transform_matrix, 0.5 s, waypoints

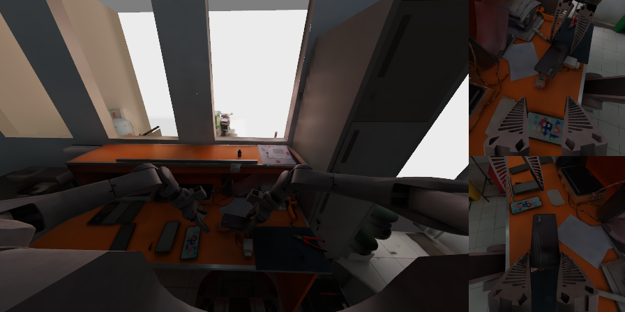R 224 -43 103, 10 45 -89, 97 -22 -1, 75. L 217 169 124, 13 -42 -90, -94 -33 2, 98. Base. Camera -233 24 735, 89 1 -46, 1 -100 0
right matrix: 0.201 0.975 0.096 0.224 0.863 -0.223 0.454 -0.043 0.464 -0.009 -0.886 0.103; gripper: 0.075
left matrix: 0.306 -0.944 0.125 0.217 -0.844 -0.330 -0.423 0.169 0.441 0.024 -0.897 0.124; gripper: 0.098
base: 0.000 0.000 0.000

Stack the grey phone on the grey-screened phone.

right matrix: 0.028 1.000 0.006 0.235 0.883 -0.027 0.468 -0.014 0.468 -0.008 -0.884 0.110; gripper: 0.035
left matrix: 0.130 -0.990 0.054 0.228 -0.879 -0.140 -0.457 0.135 0.460 0.012 -0.888 0.135; gripper: 0.100
